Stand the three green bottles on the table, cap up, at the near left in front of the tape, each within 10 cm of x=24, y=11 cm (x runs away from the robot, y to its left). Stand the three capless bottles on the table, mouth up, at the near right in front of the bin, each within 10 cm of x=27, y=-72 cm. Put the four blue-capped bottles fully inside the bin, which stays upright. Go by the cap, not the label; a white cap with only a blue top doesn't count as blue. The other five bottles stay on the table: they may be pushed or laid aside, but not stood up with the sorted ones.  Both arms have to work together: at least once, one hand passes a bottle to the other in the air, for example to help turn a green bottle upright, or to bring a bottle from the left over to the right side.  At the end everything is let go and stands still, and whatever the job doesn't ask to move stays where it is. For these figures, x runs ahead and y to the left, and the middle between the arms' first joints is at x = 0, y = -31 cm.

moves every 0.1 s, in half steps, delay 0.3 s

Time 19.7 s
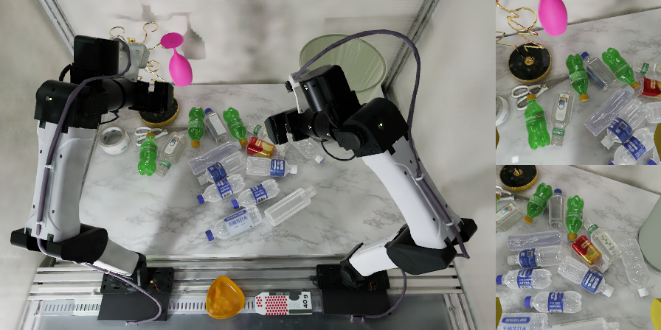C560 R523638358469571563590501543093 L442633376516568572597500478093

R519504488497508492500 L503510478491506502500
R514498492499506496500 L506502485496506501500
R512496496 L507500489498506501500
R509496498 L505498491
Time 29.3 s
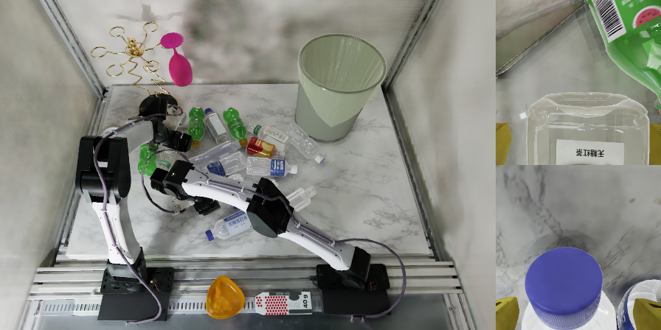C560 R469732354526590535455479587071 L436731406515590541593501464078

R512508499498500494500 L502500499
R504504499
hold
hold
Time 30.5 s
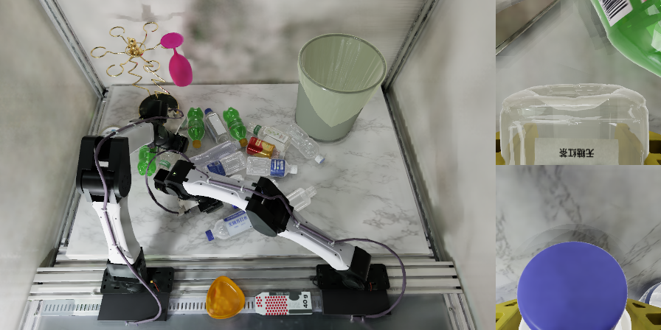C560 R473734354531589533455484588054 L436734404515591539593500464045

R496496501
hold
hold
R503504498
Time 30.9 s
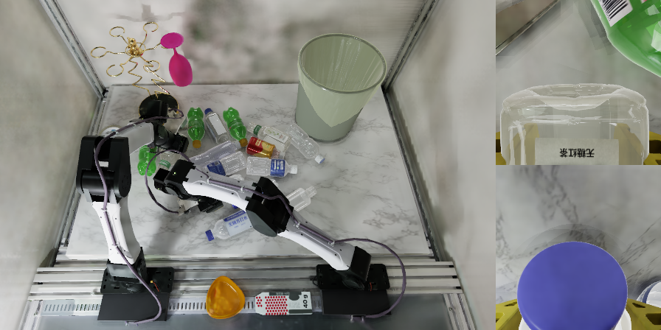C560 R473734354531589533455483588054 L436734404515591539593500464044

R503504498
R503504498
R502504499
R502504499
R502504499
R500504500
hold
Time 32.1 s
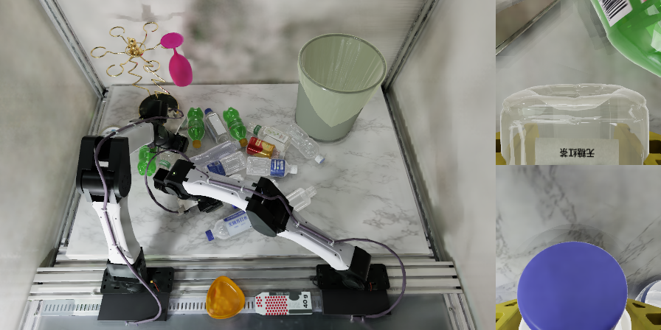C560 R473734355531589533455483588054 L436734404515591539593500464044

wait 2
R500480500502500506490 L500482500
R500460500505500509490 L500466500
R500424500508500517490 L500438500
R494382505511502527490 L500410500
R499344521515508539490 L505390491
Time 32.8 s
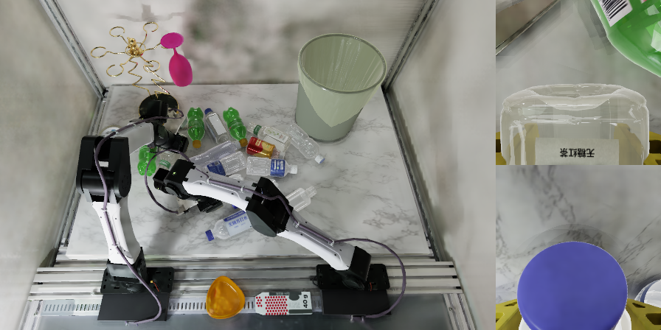C560 R473734355532589533455483588054 L436734404515591539593500464044

R506320533519514546490 L510380477507498502490
R509360531514514537490 L510410474
R525374541512520539490 L515414460499496506490
R538384549510524538490 L513412449495490507490
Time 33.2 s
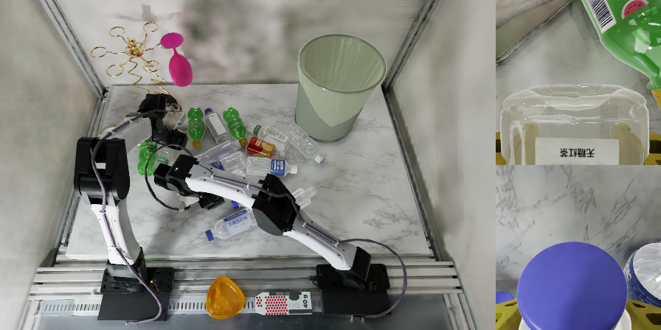C560 R475726354529589535455480587054 L436728404515592537593499464044

R544384549510526538490 L513416449490484503490
R541378549511526543490 L515418458489478499490
R536382540511522543490 L511432466488474497490
R520410522508516537490 L504456469486478498490
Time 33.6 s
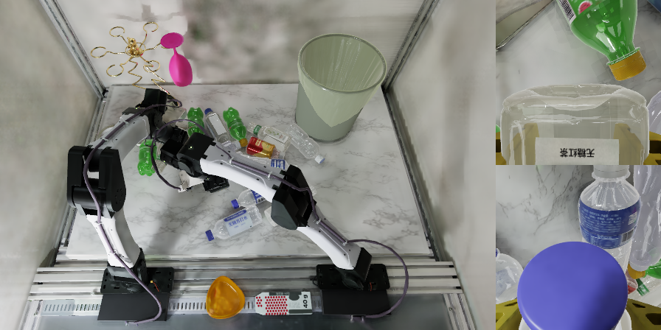C560 R480706362519590539467469589054 L440715397515592536593499463044

R519414521508514537490 L508468471485476497490
R523414526508516537490 L514472479483474495490
R530406535511520540490 L523474484484472492490
R525412531511518537490 L519484488486476495490
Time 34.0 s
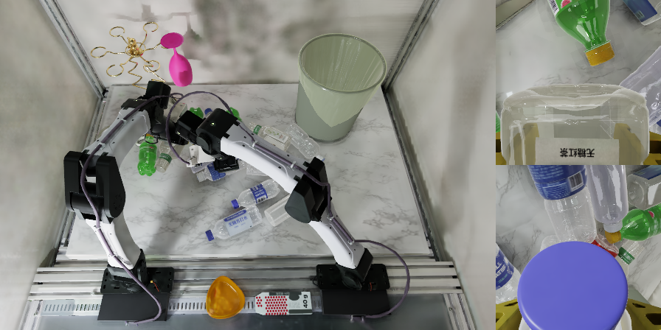C560 R487693369513590542480461590054 L443708393515594531596494471044

R525402531514516540490 L519500488481476495490
R525392531517516545490 L524510489477474493490
R530382535518518549490 L531510494477470490490
R523390530517516545490 L528506491481476492490
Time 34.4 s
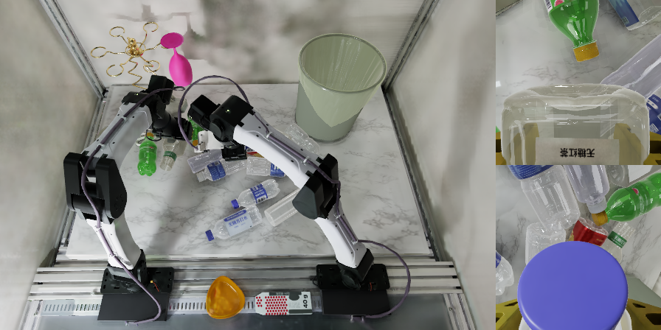C560 R493688375511590542491459591054 L446703392516594529598489481044

R522392534520514545490 L532502492481476489490
R522394534520514545490 L536500494481474489490
R530388538523516548490 L543500497480470488490
R522390534523514546490 L536504494481476489490
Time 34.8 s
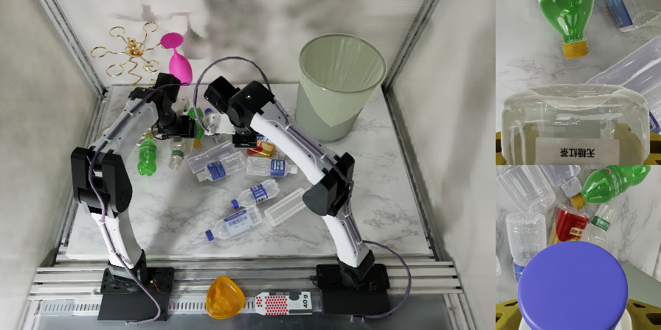C560 R500679380506589545503455589054 L450704392517596524599484493044

R520382535527514547490 L538504493480474490490
R518378536530512548490 L539502492479472489490
R528376539531514549490 L548500496479470489490
R522384534531512547490 L539502492481476489490
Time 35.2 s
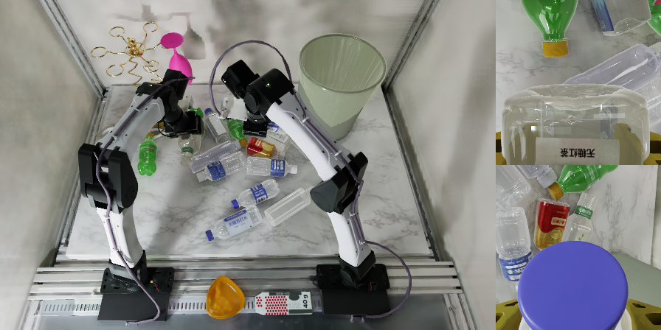C560 R507672385502588547514453587054 L455703393520596521598479505044

R523378536534512547490 L541504491481474489490
R521374537537512547490 L543506489480472490490
R529370543538514549490 L553504494479468489490
R518380536536512546490 L545504493483476491490
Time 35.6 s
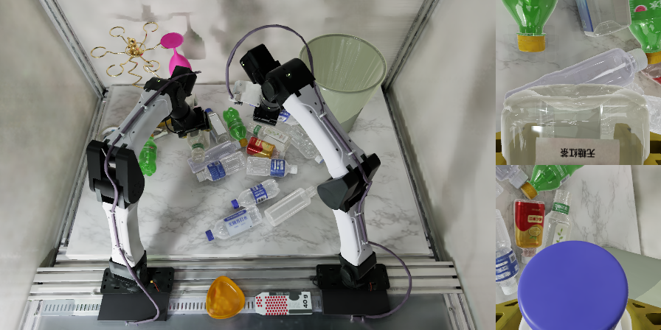C560 R514666390498586551524451584054 L461702394523596518595474516044

R522374534540510545490 L545506490483474491490
R523368533541510546490 L546506487481470492490
R532360538545512548490 L555504492481468489490
R543360545547514547490 L569506491480464488490
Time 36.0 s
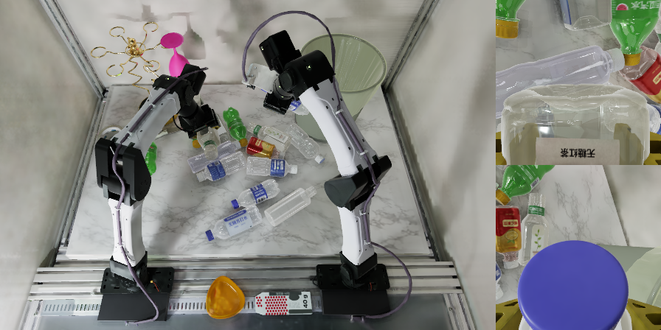C560 R521658396495581558537448577054 L469701394527595515591470529044

R541356546549514546490 L578506489479458486490
R520370532544506539490 L557508491480466490490
R522372534545506538490 L561508490480464488490
R527380537544506539490 L565510492480460488490
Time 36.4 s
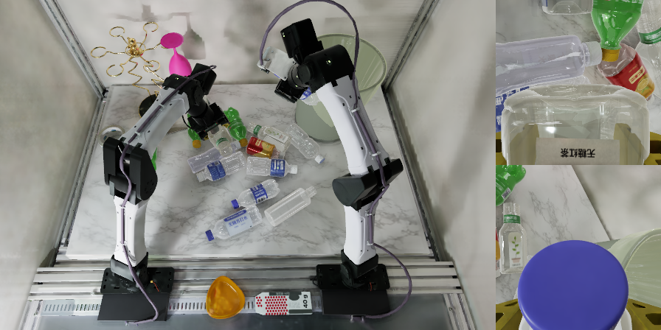C560 R530650401492575565549446568054 L478701393531594514584466543044

R544386549545510541490 L578512492479454486490
R553388555545514541490 L591514490478454484490
R550402557542514538490 L593514493479452483490
R543416558540512538490 L591514500482450484490
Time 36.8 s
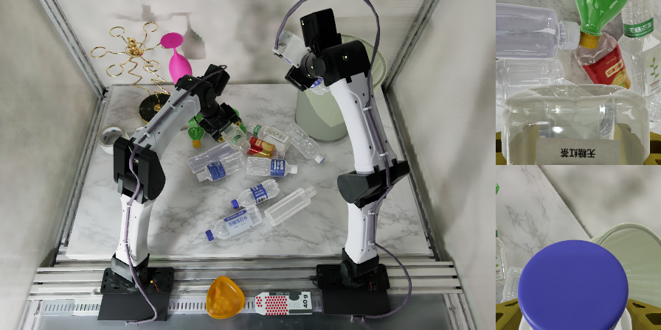C560 R535645406491570571557445561054 L486701392534593513575465556044

R537440563533510535490 L589512506484450482490
R535460564528510536490 L586510509486452483490
R532472569526508533490 L560508512492464486490
R528492575520508532490 L535506513495476491490
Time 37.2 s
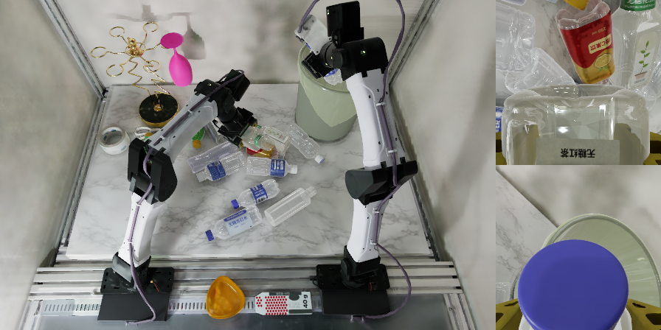C560 R548641415493563577571448548054 L501702389537592511558468575044

R526496576519508531490 L517504515498484494490
R526506579518508529490 L511504517500490497490
R528510577517508528490 L510506515502494496490
R529510576515506526490 L510506515
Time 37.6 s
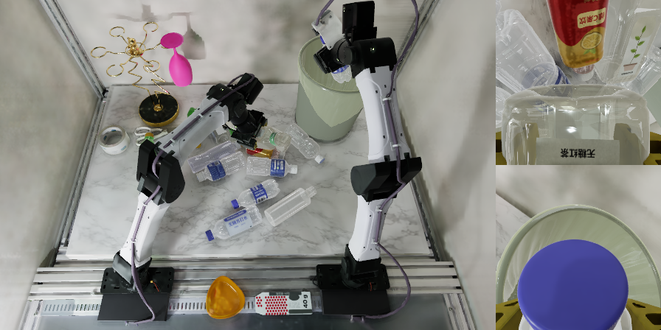C560 R557645422495562579579455541054 L509703388540591512544469584044

R529512576515506526490 L506508511
R529510576517506525490 L503510508
R527504570517508522490 L501506504
R523498568519508521490
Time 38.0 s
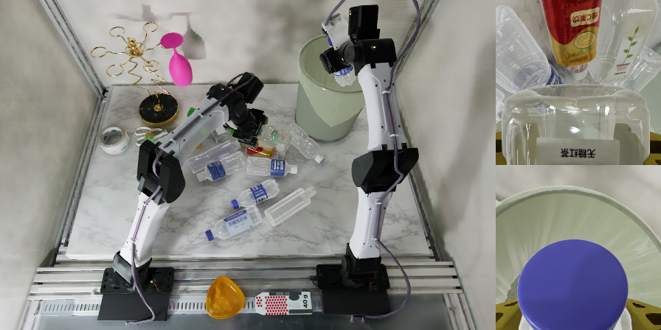C560 R565655430497566575586463536054 L510703389541590514541468585044

R517504563518508519490
R513518556512508519490
R505530549506508518490
R501536547505508516490
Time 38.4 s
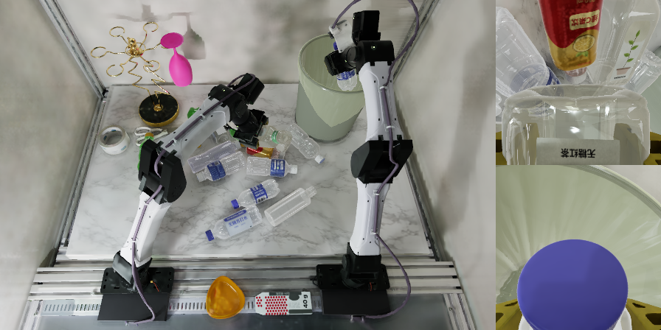C560 R571666438498569572590470531054 L511704390541590514541468586044

R496544537501510514490
R497550528497510512490
R494554525496510511490
R493566521492510509490
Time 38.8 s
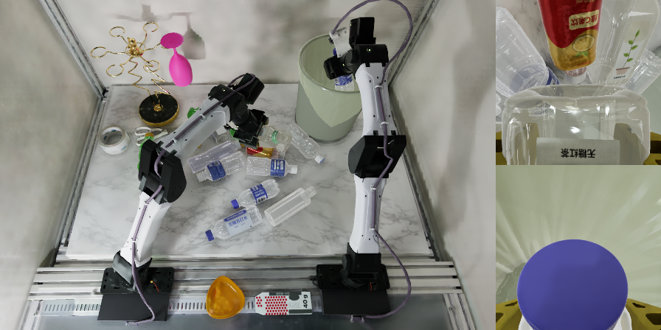C560 R573677442499574568593475528054 L511704390541590514541468586044

R492570516491510507490
R493566511491508507490
R493542511498506507490
R492542509497504505490
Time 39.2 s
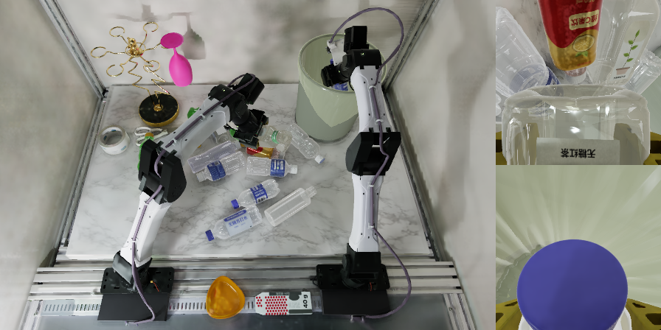C560 R574689443500580560595480526054 L511704390541590514541468586044

R492540509498504507490
R491530512501504504490
R491534512499502506490
R490528516
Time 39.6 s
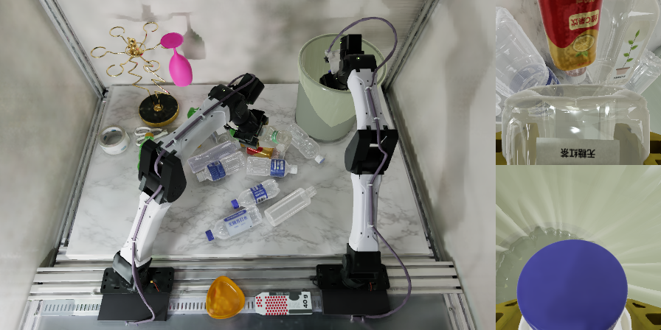C560 R574699441501585553596483524054 L511704390541590514541468586044

R490524516504502505490
R488520517504502505490
R490510523507500505490
R489510521507500505490
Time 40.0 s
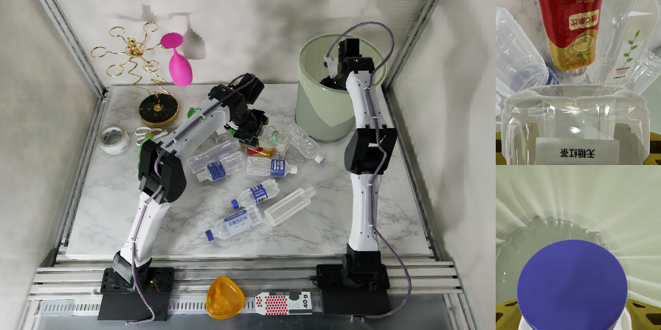C560 R574704439502588548596485524054 L511704390541590514541468586044

R489508521507500505490
R489500521508500504490
R489492521511500504490
R489488521511500504490
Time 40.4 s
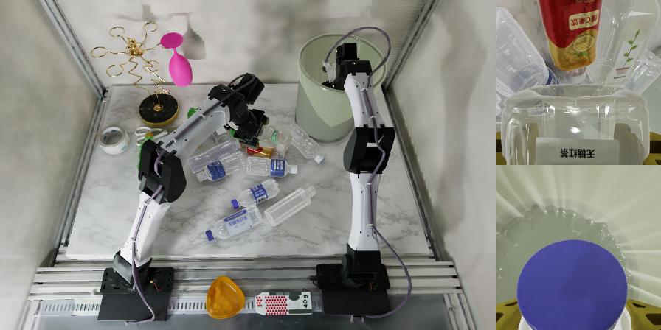C560 R574709439502589545596486524054 L511704390541590514541468586044

R489484521514500505490
R489484521514500505490
R489484521514500505490
R489478524514500505490
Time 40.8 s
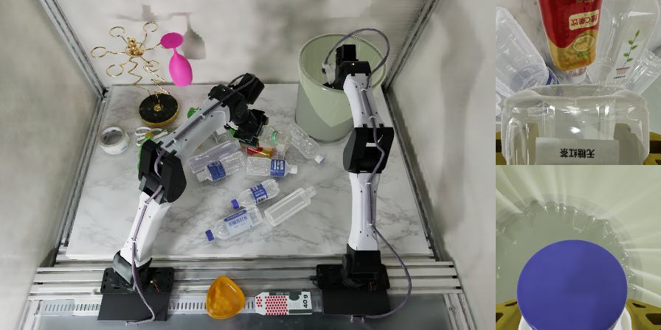C560 R574711438502590543596486524054 L511704390541590514541468586044

R490472526517500505490
R489472524515500503490
R489474521514498505490
R491478515510498503490
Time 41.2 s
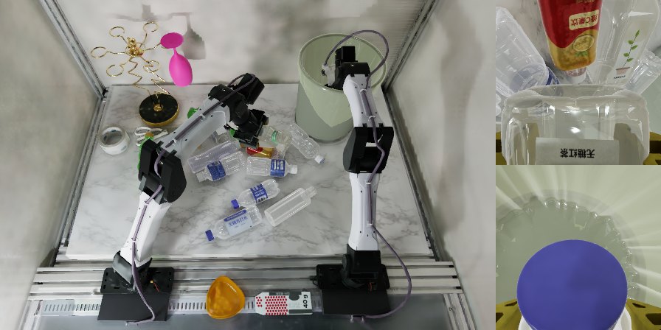C560 R574712438502590543596487524054 L511704390541590514541468586044

R493482508507498502490
R494484502
R496486501
R496486498
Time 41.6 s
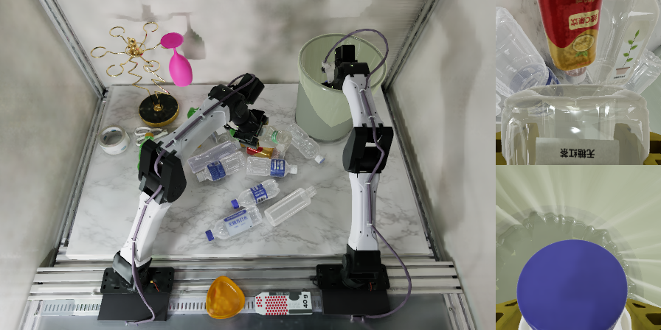C560 R574711441502588547596486523054 L511704390541590514541468586044

R498484497
R499484498
R500486497
R500494497
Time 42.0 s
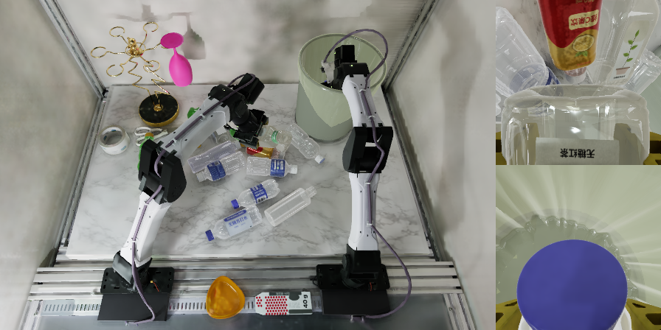C560 R573711441501588548596486523054 L511704390541590514541468586044

hold
R502506499
R502508499
R502506499
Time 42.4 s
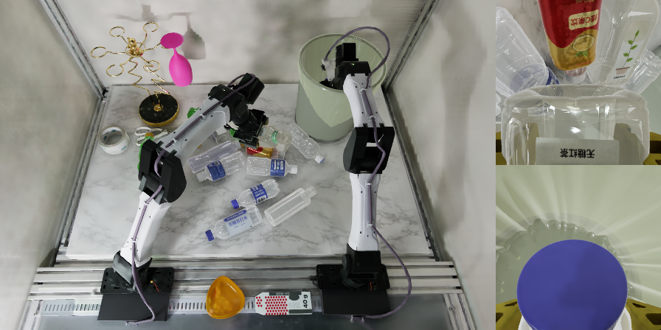C560 R573708441501587549596486523054 L511704390541590514541468586044

R502506499
R502506499
R500506497
R502506499497500500518
R502506499497500500518
R500506497497500500516
R502506499
R502508499
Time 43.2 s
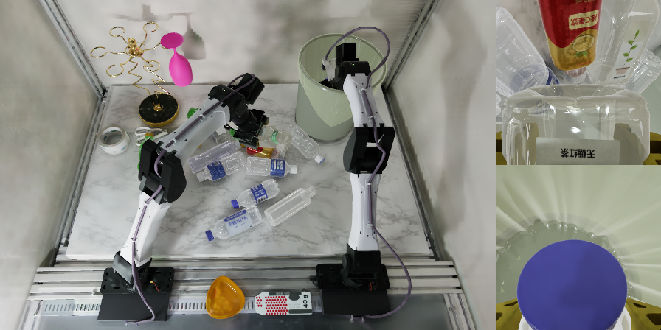C560 R573708441501587549596486523063 L511704390541590514541468586044

R500508500
R500512500
R500516500
R501496502502500499500
